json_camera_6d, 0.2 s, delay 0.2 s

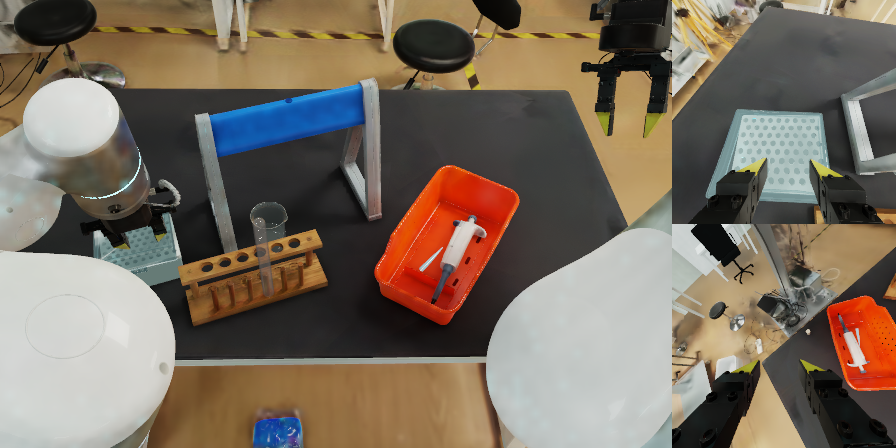R 411 -133 802, 0 97 23, -76 -15 63, 46. L -323 23 943, -12 37 92, 94 -26 23, 43. Camera 856, 2 -63 -78
{"right": {"position": [0.411, -0.133, 0.802], "rotation": [-0.647, 0.173, -0.742, -0.762, -0.152, 0.629], "gripper": 0.046}, "left": {"position": [-0.323, 0.023, 0.943], "rotation": [-0.320, -0.894, 0.315, 0.940, -0.257, 0.226], "gripper": 0.043}}

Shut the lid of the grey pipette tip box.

{"right": {"position": [0.411, -0.133, 0.803], "rotation": [-0.648, 0.173, -0.742, -0.762, -0.153, 0.630], "gripper": 0.046}, "left": {"position": [-0.323, 0.028, 0.947], "rotation": [-0.323, -0.893, 0.313, 0.939, -0.260, 0.227], "gripper": 0.044}}
